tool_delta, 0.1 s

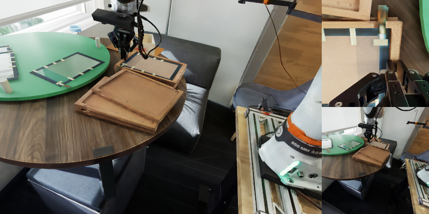R -108 336 694, 0 100 0, -94 0 35, 12. Camera 391, 8 65 76, 99 -12 0

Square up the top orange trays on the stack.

R497499491500500502488
